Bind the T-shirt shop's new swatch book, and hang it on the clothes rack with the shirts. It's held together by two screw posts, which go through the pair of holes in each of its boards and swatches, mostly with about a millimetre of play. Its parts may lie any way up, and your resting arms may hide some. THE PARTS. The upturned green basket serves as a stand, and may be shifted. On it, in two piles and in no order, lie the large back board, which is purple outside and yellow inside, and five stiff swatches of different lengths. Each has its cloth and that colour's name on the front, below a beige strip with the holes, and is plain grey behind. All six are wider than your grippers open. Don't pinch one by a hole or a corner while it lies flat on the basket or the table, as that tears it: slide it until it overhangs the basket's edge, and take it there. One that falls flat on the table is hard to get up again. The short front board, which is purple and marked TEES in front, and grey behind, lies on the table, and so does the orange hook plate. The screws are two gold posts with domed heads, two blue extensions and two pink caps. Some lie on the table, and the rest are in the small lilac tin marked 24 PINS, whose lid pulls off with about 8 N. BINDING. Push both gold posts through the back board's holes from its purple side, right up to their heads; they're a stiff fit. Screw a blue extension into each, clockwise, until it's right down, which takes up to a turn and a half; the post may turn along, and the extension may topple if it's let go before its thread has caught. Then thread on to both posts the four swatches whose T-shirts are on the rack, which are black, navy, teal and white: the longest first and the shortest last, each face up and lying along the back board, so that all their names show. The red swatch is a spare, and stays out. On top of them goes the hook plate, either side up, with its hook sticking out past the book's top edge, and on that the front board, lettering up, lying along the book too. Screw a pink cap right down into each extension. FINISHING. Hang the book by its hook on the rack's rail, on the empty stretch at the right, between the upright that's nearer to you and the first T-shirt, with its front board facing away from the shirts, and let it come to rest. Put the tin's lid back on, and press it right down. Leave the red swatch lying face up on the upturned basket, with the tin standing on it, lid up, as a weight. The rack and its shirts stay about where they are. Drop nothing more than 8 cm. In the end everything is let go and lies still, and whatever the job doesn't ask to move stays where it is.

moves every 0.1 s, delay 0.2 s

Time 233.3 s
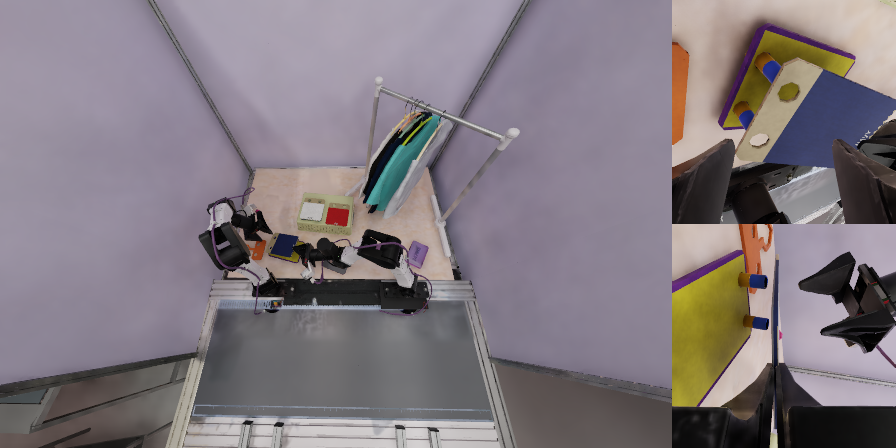C562 R443718331403522499478403506003 L410716349548587514582450527069

R501519501498501497497
R501518501498501497497
R501516501498501497497
R501516502498501497497
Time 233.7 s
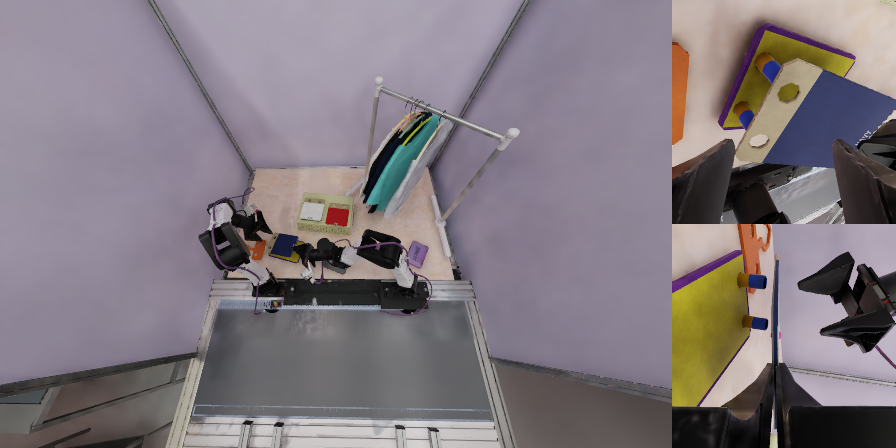C562 R443718331402522499478403506003 L410716349548587514582450527069

R501515502498501497497
R501514501
R500508502
R501507502
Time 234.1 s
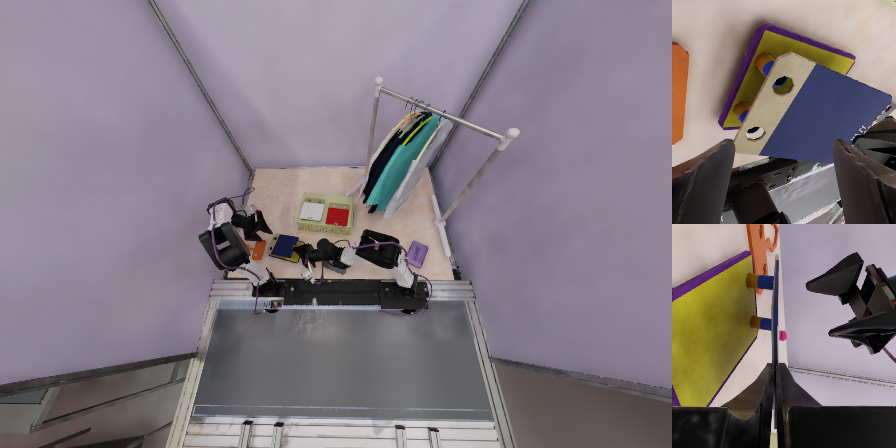C562 R443721331403523499477403506003 L410716349548587514582450527069

R501506501
R501503501
R500501501
hold
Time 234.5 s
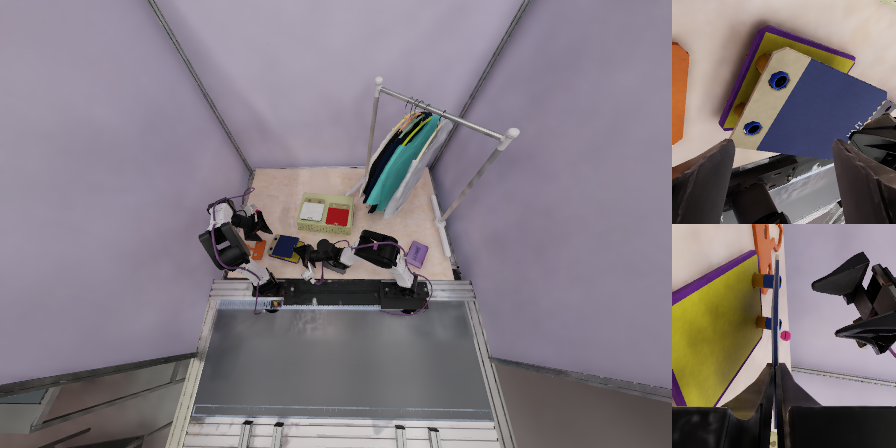C562 R443722331403524499476403507003 L410716349548587514582450527069

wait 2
R499495501502500504497 L503499505503503500460
R498490501503500508497 L505499511507505500460
R499497501503500509497 L513496525514511501460
R501503500503500509497 L521494538522518501468
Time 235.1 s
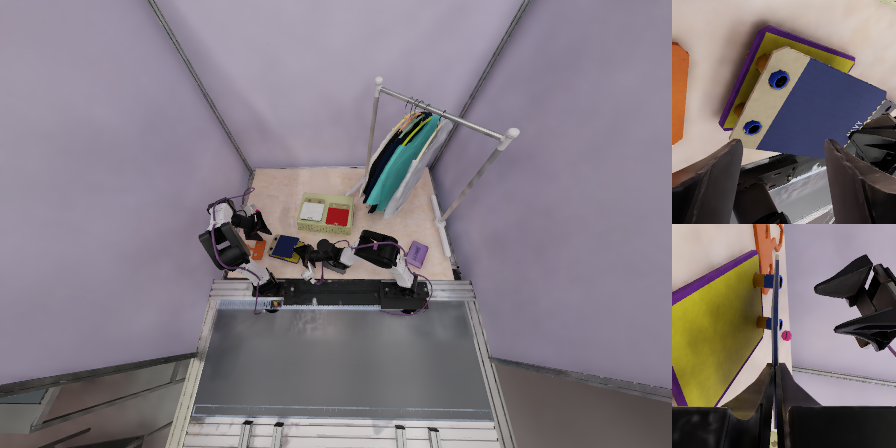C562 R443722331403524499476403507003 L410716350548587514582450527045

R502507500503500508497 L536488553530527500473
R504507500502500506497 L545483562536533499490
R503500500502500506514 L555479569541538498500
R502494500502500505511 L560479572543542496500
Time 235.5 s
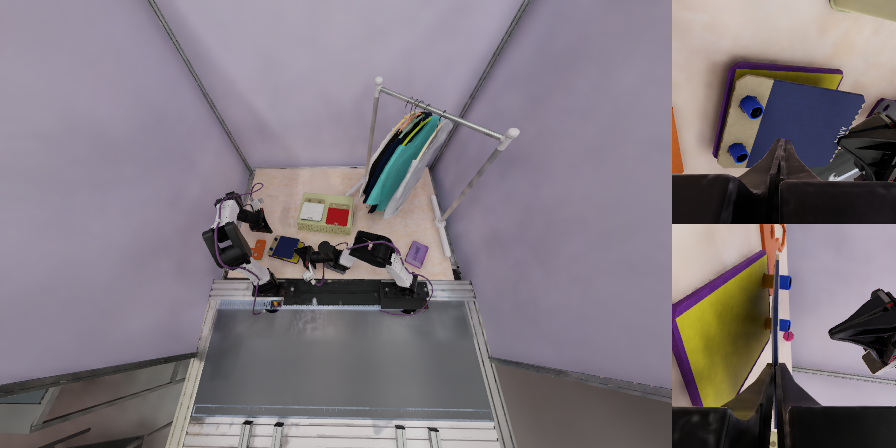C562 R443727331402521500479402507003 L417715358549585519586449504000

R505509499499500494509 L562480570543543495500
R509527498495500483500 L561481568542543494500
R511534498493500475500 L558481563541541493500
R510529498493499472500 L555480559540539492500
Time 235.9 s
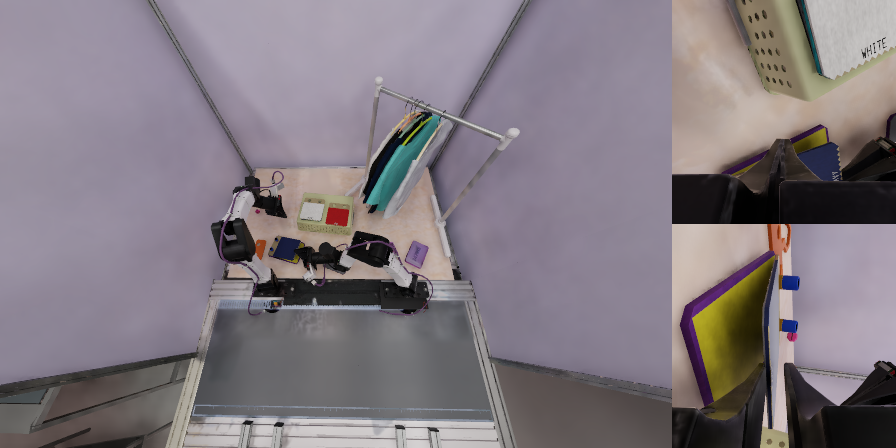C562 R443730331403523499477403508014 L435710377560576525576455453000

R513514498493499472500 L553480556539537491500
R521515495492499469500 L552480554538536491500
R522500495494499473500 L547483549534531491500
R520485496496499479500 L543486543530527491500
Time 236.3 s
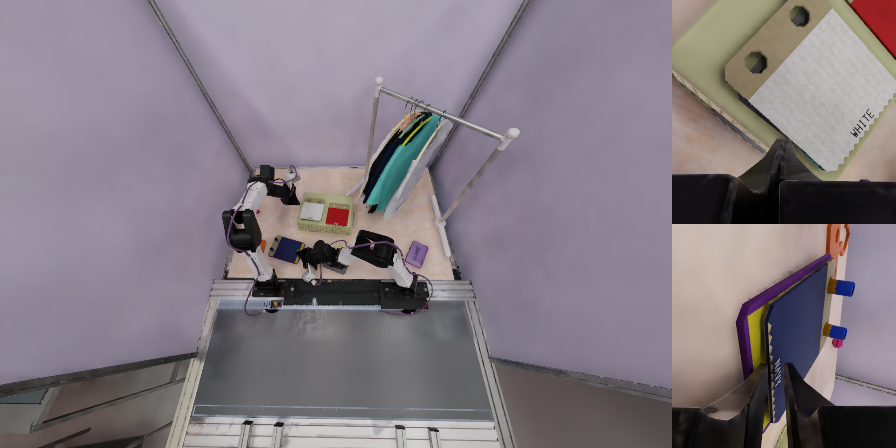C562 R445736331410543496456411514013 L450707394573564524550474417000

R514465503499503489537 L536496533521519492500
R506444510503507499537 L532505527515512494500
R500432529510524515526 L525508517509508495500
R496428545516541529500 L521508511506505496500
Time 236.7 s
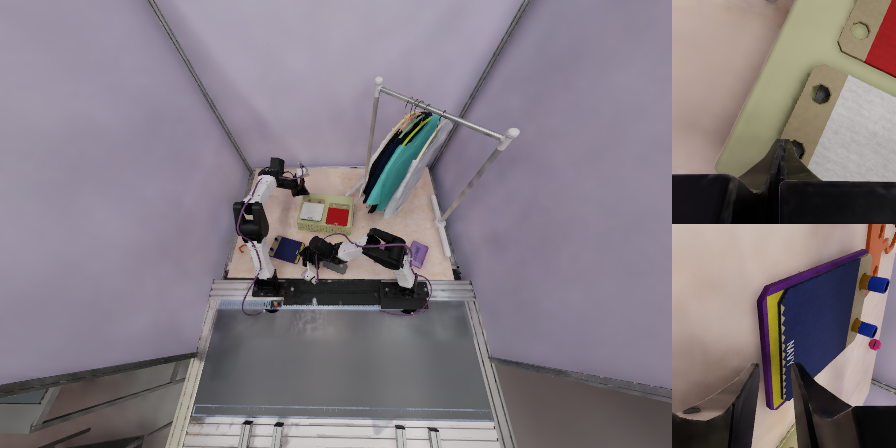C562 R450734330420560495440423520036 L461706407581555520528493404000

R501444547516552533500 L514502508505504496500
R509461542513557534500 L510497506504503496500
R514472540509557533500 L508497504503503496500
R519480540506557533500 L507497503503502496500
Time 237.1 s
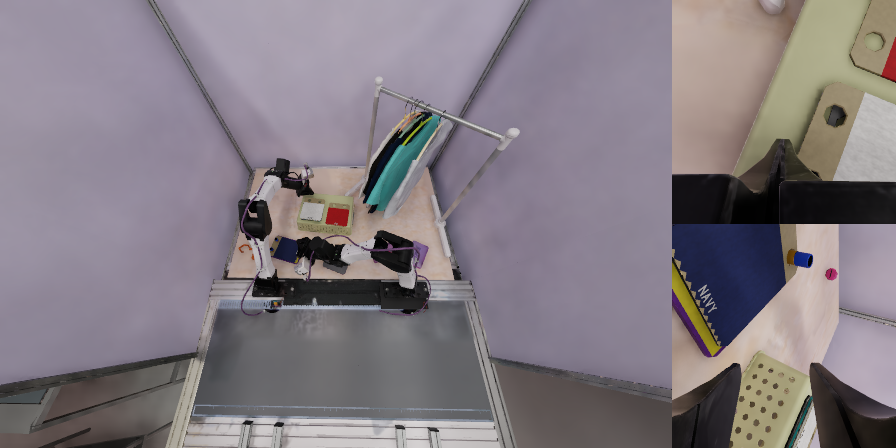C562 R450719339415545529461411525050 L466710409582553519525497403000

R521479539505555534500 L507496503503502496500
R517472536506554536500 L507496503503503496500
R513466531506550537500 L507497501501502497500
R514469526505548536500 L505499499500502498500
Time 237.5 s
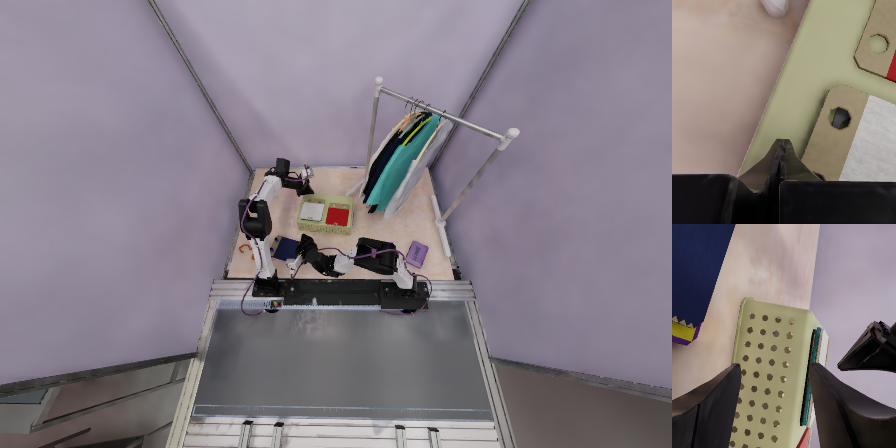C562 R453721349434526570493405529050 L466709410583552520524498403000

R514474520504542532500 L504499500
R513480515503537527500 L502499500
R511485509502527521500
R509489504501519516500
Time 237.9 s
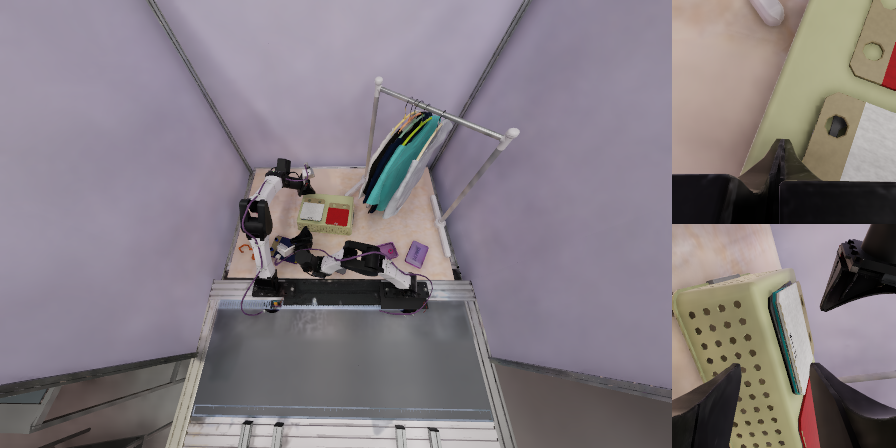C562 R454715357465506593531407518050 L468709410584550518523498403000

R507492501501512511500
R504494499501507508500
R502495499501504506500
R501496499501502505500
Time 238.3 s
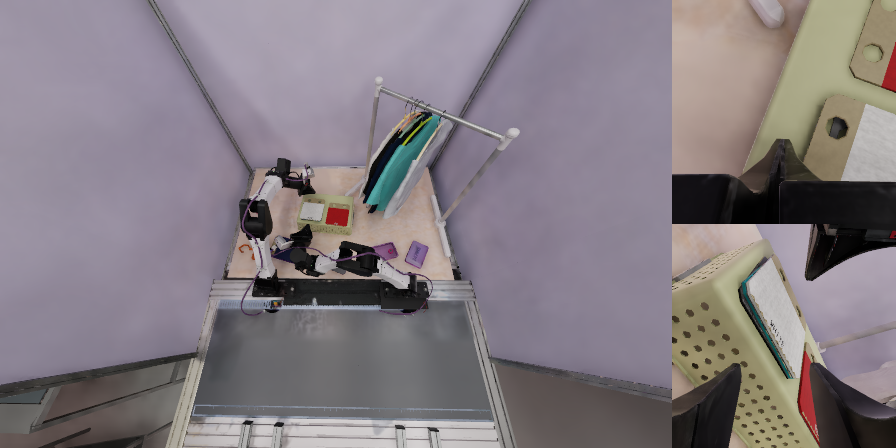C562 R456713359482502598544411510050 L468709410585550518522498403000

R499495498501501505500
R498496498501501504500
R498497498
R498498499
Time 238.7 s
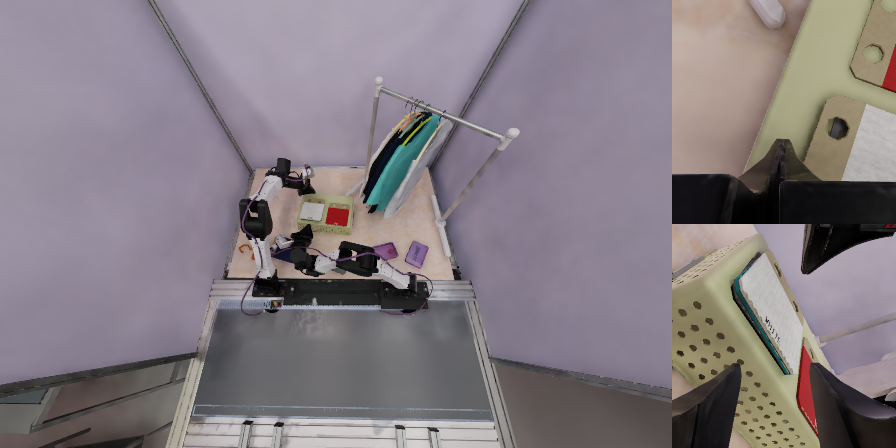C562 R457712359485501599547412508050 L468709410585550519522498403000

hold
hold
hold
hold
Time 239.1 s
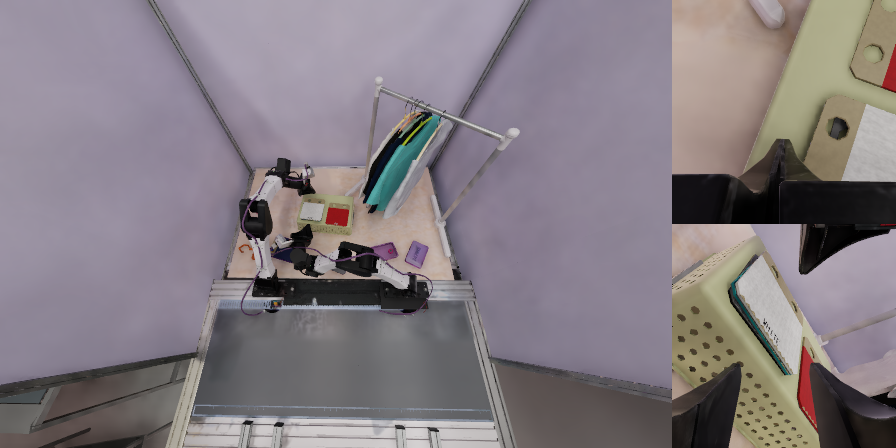C562 R456712359485500599550413507050 L468709410585550519522498403000

L499504501501500500500
L500507503503500500500
L499511501
L499515498501500500500
L499518494
L499516494
L499514494
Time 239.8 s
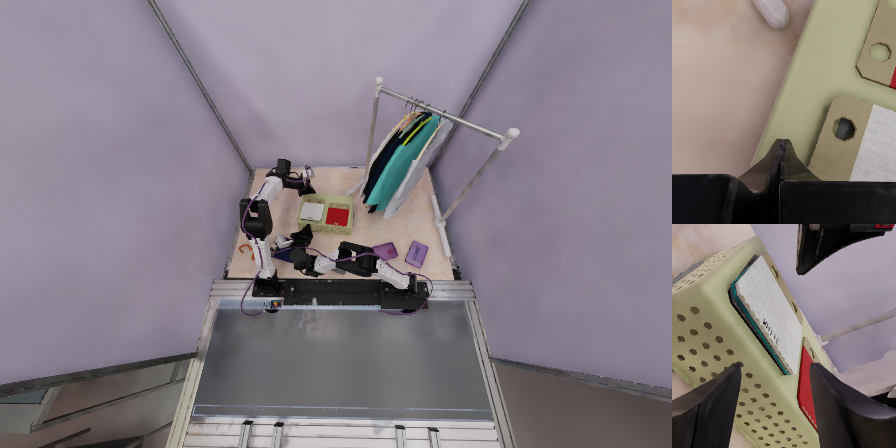C562 R456712359485500599550413507050 L468710411585549520522500403000

L499513494499500500500
L499513494
L499511495498500500500
L499510495
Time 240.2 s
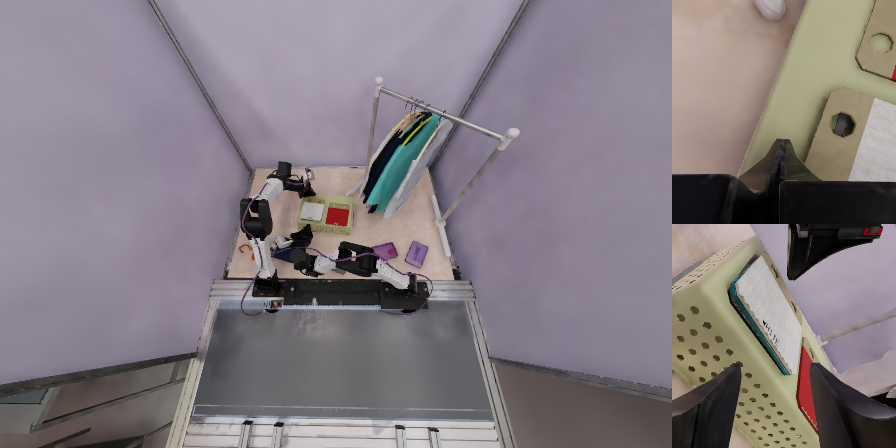C562 R456711359485500599549413507050 L468714410585550519522499403000

L499508495
L499508495
L499508495
L499508495
L499507496
L499504497
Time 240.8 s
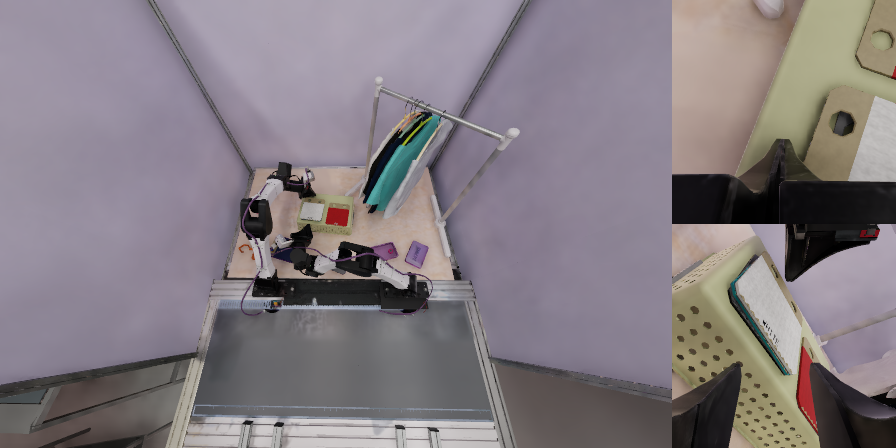C562 R456711359485500599549413507050 L468715410585550519522499403000

hold
hold
hold
hold
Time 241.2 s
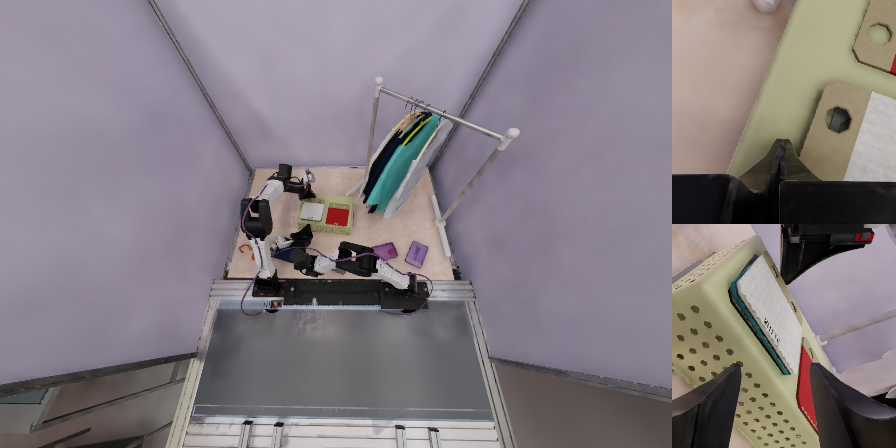C562 R456712359485500599549413507050 L468716409585550518522497403000

hold
L498499499500500500526
L497499499500500500526
L496499499500500500540
L495498498500500500531
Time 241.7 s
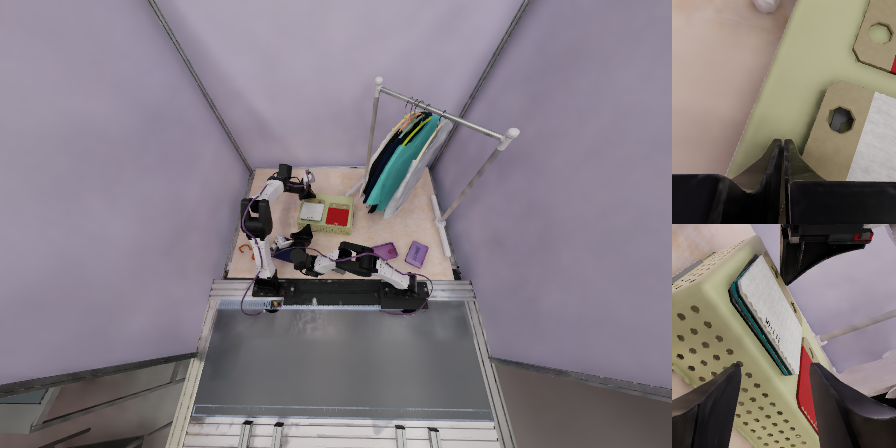C562 R456712359485500599549413507050 L468716409585550518522498403014

L494498498500500500540
L493498498499500500527
L492498498499499500514
L491497498
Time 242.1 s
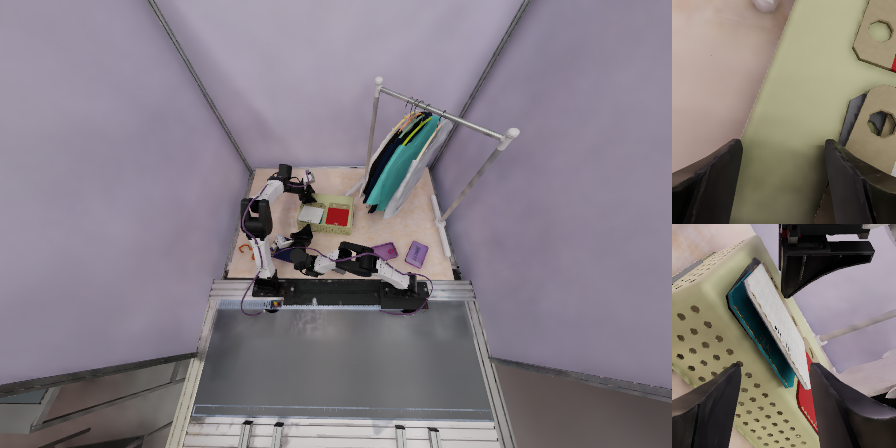C562 R456712359485500599549413507050 L467717409585550518522499402065

L493498498
L494497498
L495493495497500500500
L495489491494500500500
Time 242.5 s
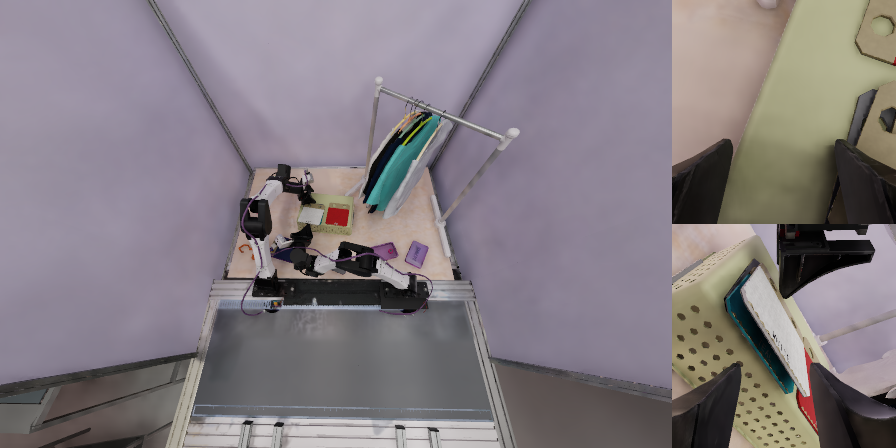C562 R456712359485500599549413507050 L466717409585550519522499402072

L493477494495500500500
L492464500498499500500
L491460506502499499500
L491463507504499499500
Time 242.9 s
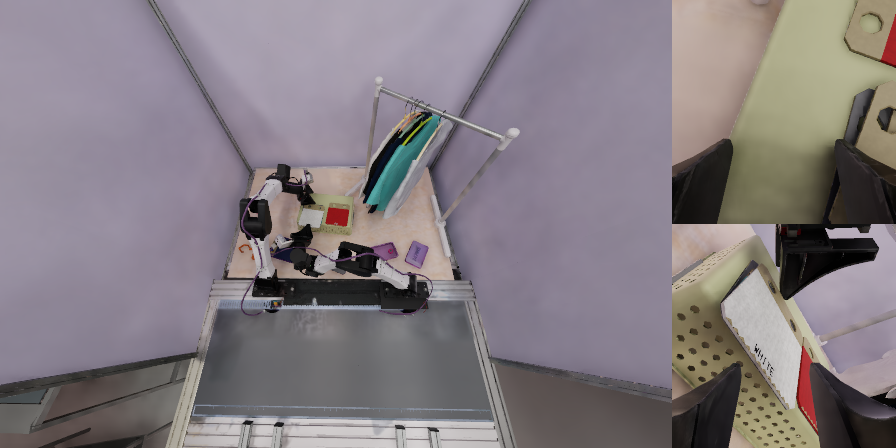C562 R456712359485500599549413507050 L466715407584551516522495402072

L493473504
L495479502
L497482502
L497482502
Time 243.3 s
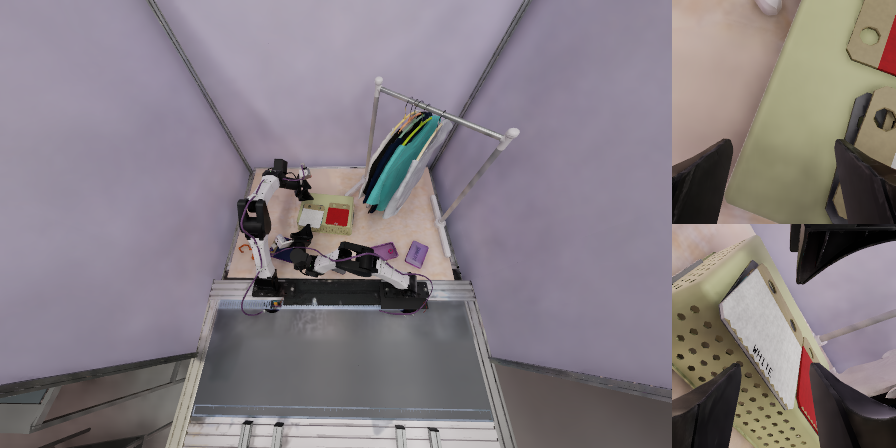C562 R456712359485500599549413507050 L464709409584551517522496403072

L497482503
L497482503
L498485503
L499490501
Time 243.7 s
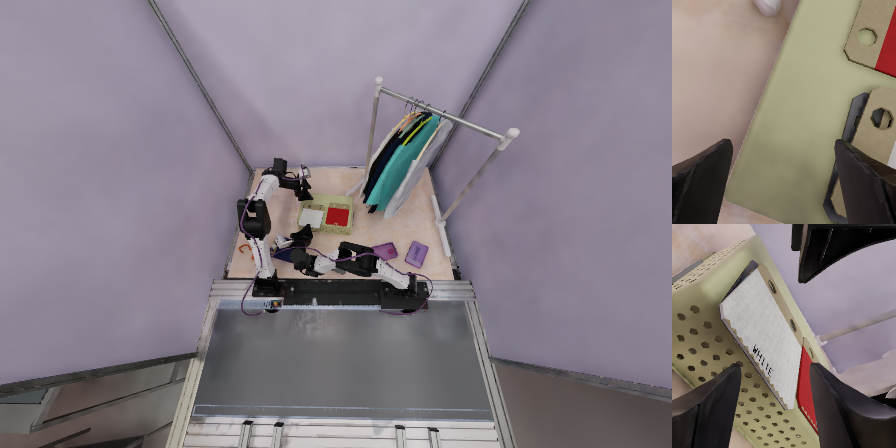C562 R456712359485500599549413507050 L464708409584551517522496403072

L500493499
L500494499
L500494500
L500495500
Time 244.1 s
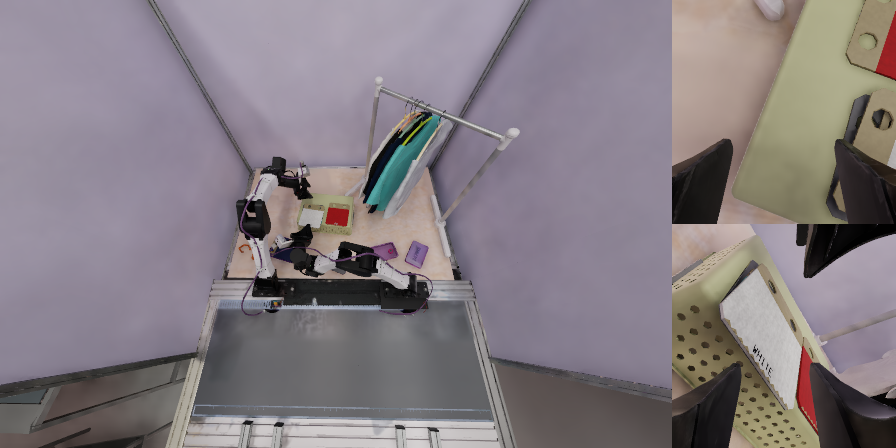C562 R456712359485500599549413507050 L463706409585550518522497403072

L500495500
L500497500
hold
hold
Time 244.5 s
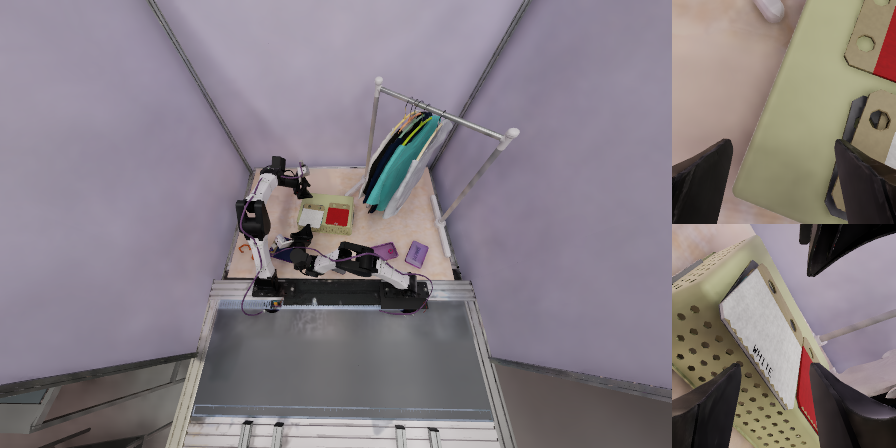C562 R456712359485500599549413507050 L463705409585550518522498403072

L500502501
L500502501
L500502501
L500502501
L500502501
L500502501
L500502501
R504502499501503492500 L497500496496498501500
R507503498501505483500 L494498491493496501500
R510505497502508476492 L486492481486490503500
R513507496503510471492 L478486471480484504500
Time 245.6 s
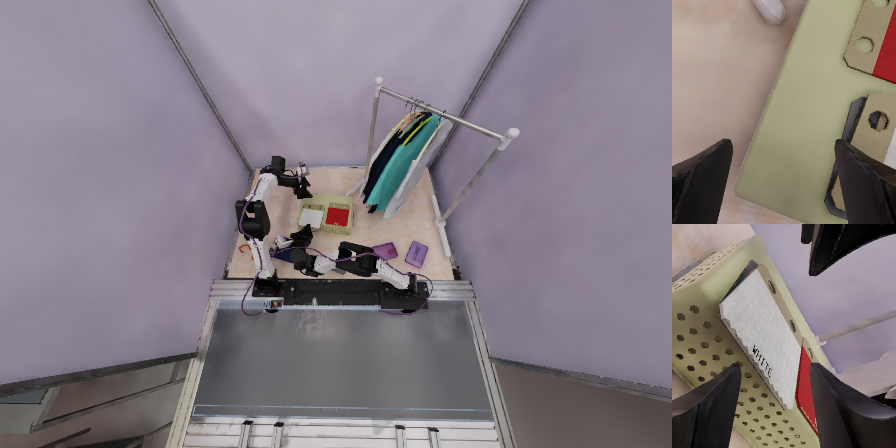C562 R456712359486500599547412507050 L463704409585550518522498403072

R514509496503511469492 L466483456472476507500
R515509496503511470500 L457488444465470508500
R514507499502510474500 L447502431457464509500
R513505501502508477500 L441513425452459509500
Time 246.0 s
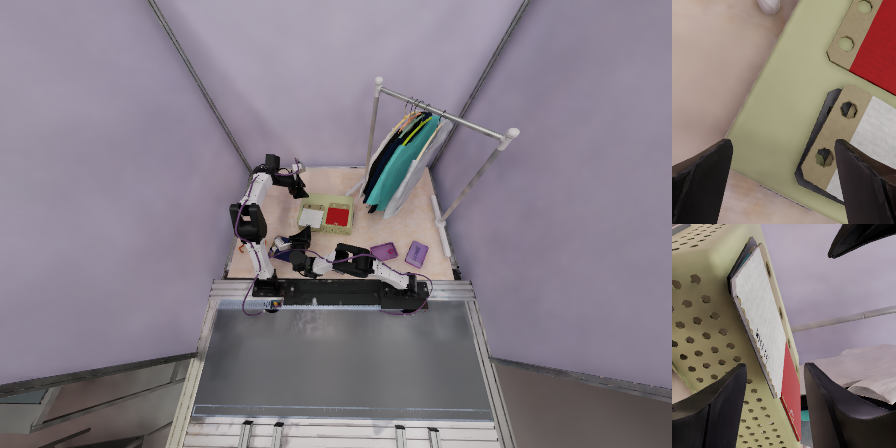C562 R459714358493500600522403502041 L457697403581553523535486407072

R510502507501506485500 L438524421449457508500
R509500512501504491500 L438528420449456507500
R508498515501503496500 L439533422451456506500
R508497517 L440536425453457505500
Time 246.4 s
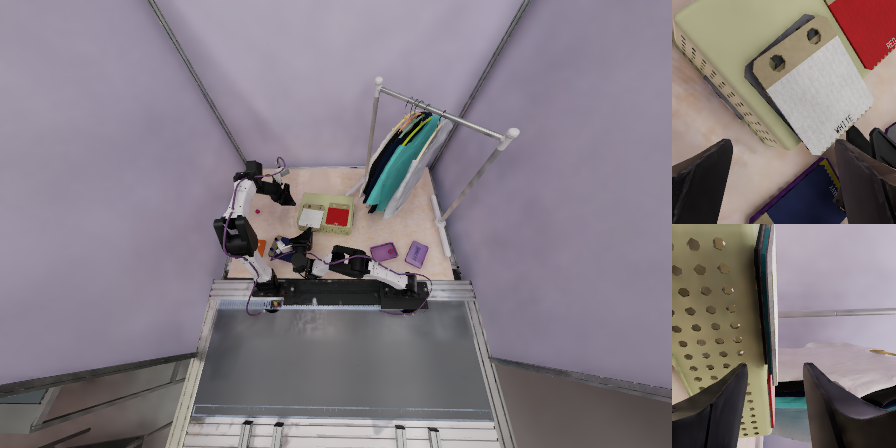C562 R461717358499499600500400499041 L440695384569567528566459437072

R507498514 L445541429457460504500
R505499510 L450544433460464503500
R502499506500500501483 L461545443466472503500
R501499504500500501483 L470544452471478502500
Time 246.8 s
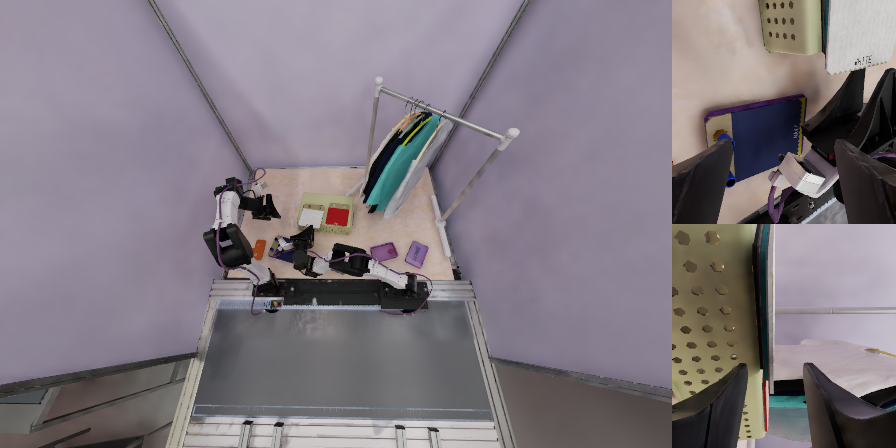C562 R463717361502499600498400499041 L420702365555579527583445489072

R501498504500500501475 L482536463478486502500
R501497504500500501486 L490530470482491501500
R501496504500500501480 L495521480487495501500
R501495503500500501489 L498516484490497501500
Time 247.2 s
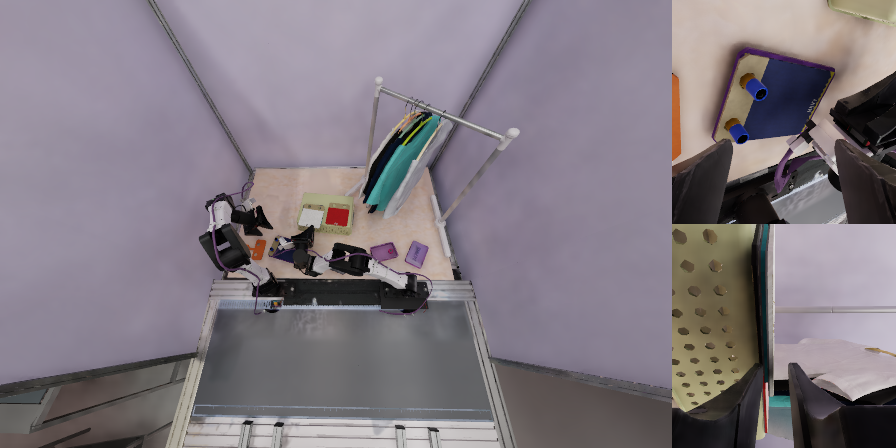C562 R463717362502499600498400499016 L411712354550584521582446519072

R500495503500500501495 L499514487491499501500
R500495503 L500514487491499501500
R501495503 L500513487491499501500
R501495503 L500513487491499500500
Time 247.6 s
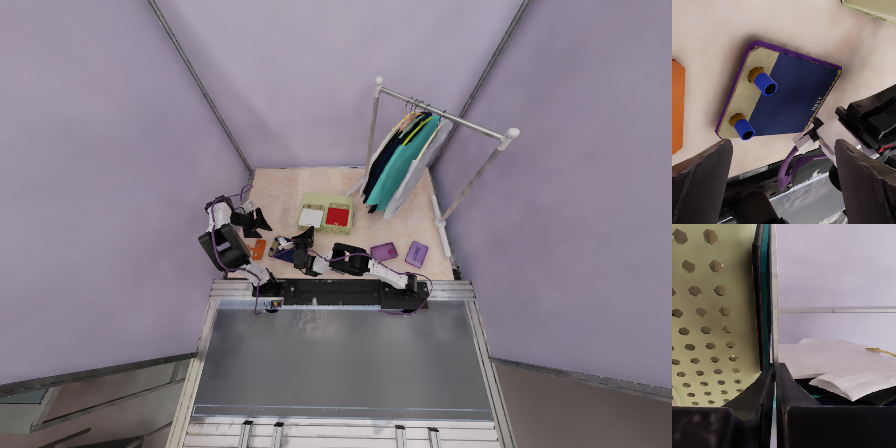C562 R463717362502499600498400499003 L410713352549585521582447523072

R501495503 L501512489492499500500
R500495503 L501509492494500500500
R500495502 L501506495496500500500
R500495501 L500502498
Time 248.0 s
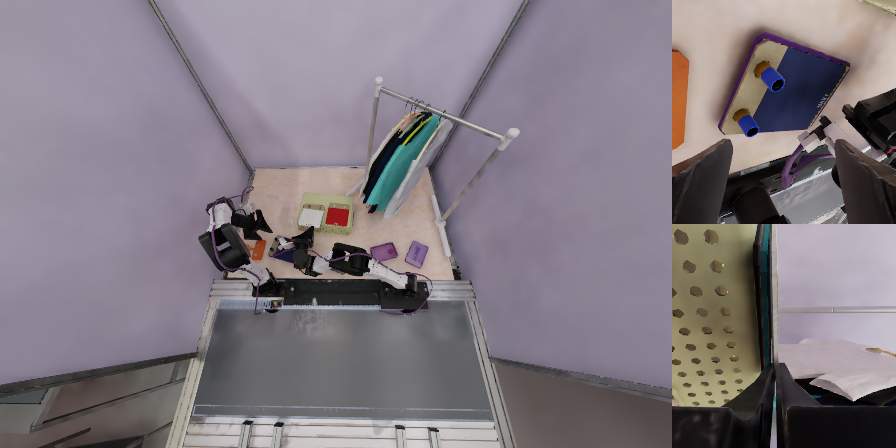C562 R463717362502499600498400499003 L410715350548586517582449526072

R500495501
R500495500
R500495500
R500495500
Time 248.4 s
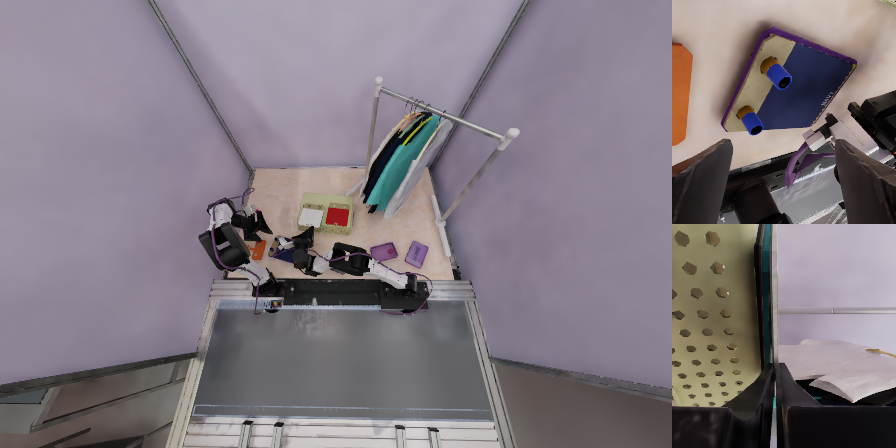C562 R463717362502500600497400500003 L410716349547587515582450527072

R500496500
R500497499
hold
hold
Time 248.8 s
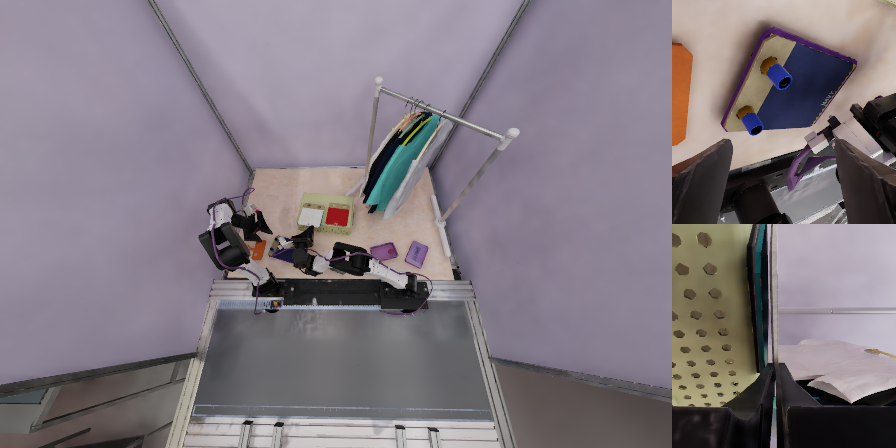C562 R463716362502499600498400500003 L410716349548587515582450527072

hold
R501496500
R501491500500500499498
R502481498500496500498
R503474495501493501498
R507477489501486502498
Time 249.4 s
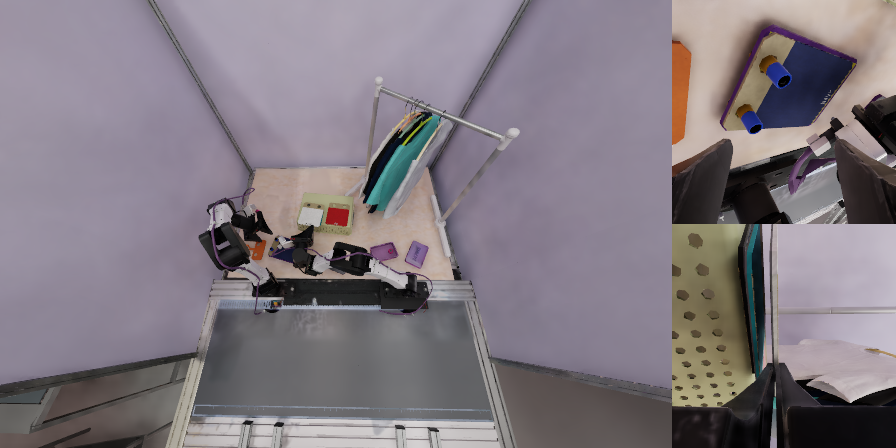C562 R463714362502499600499400499003 L410716349548587514582450528072

R509484485501481504498
R511495477499474502498
R509500470498469502498
R508500463496462502498
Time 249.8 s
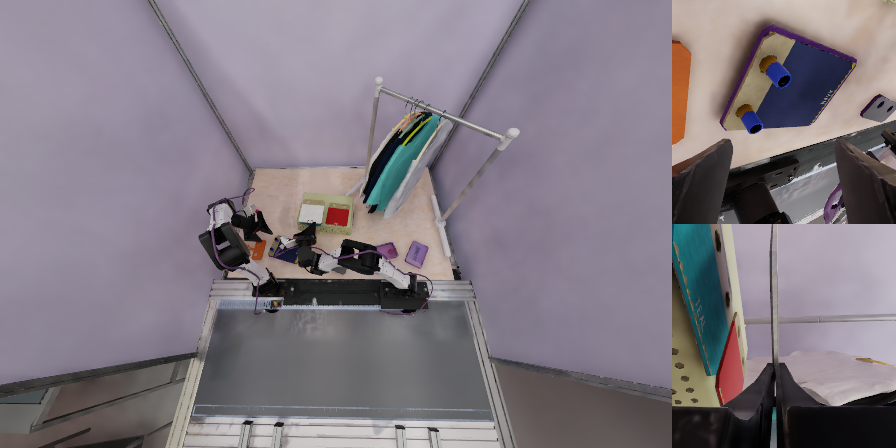C562 R467706361491499600500400499003 L410716349548587514582450528072

R506498459495457503498
R505504457491452500498
R502510455487450496498
R498516453484447494498
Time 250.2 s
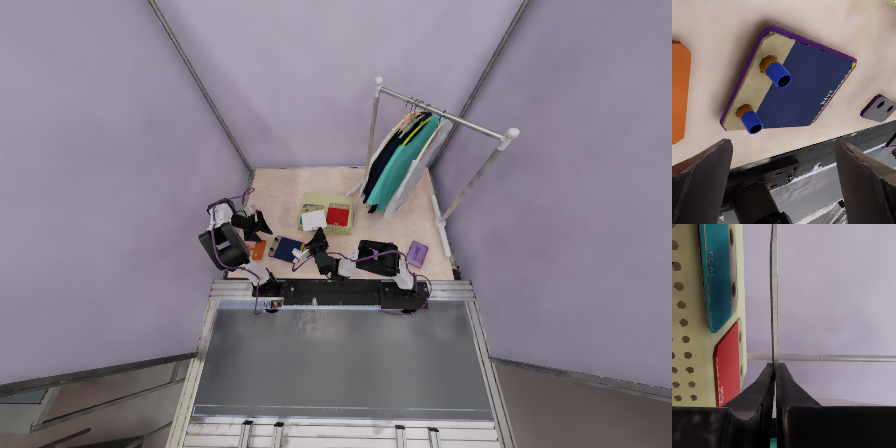C562 R474704352458504591497400503003 L410716349548587514582450528072

R496522453481446491498
R493523455479445491498
R490523453478444490498
R477517457481446492498
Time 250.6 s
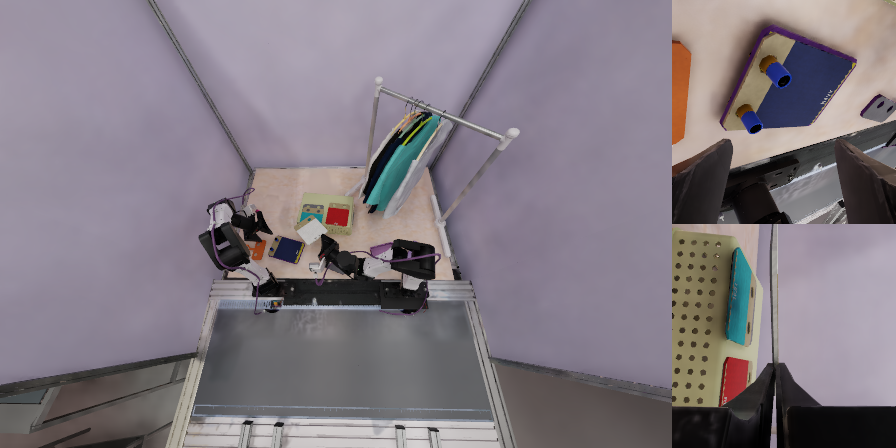C562 R478702340421514560493401513003 L410716349548587514582450528072

R467515461484448493498
R446520470491459494498
R430518480498469497498
R428526492506484496498
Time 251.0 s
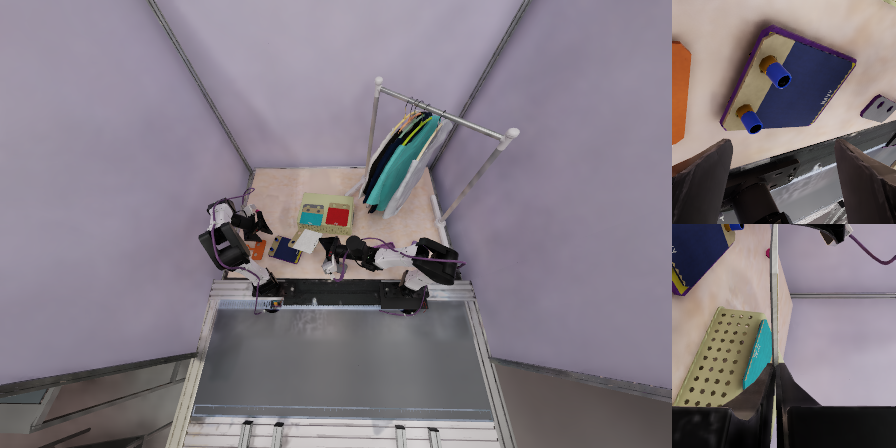C562 R473700335404522518482404523003 L410716349548587514582450527072

R435530504511496496498
R445522510514503499498
R452514517515508501498
R463514518514509502498
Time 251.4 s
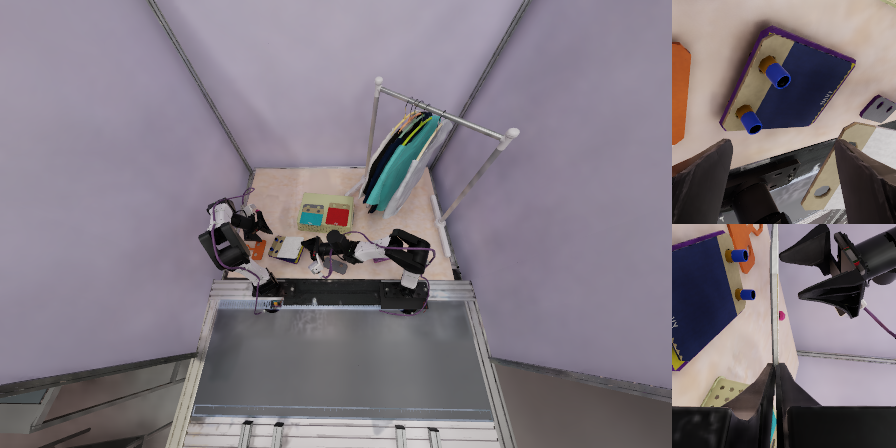C562 R453707333403526500475405518003 L410716349548587514582450527072

R470517516512508502498
R481523510509506501498
R489528506506504499498
R494521502504502499498
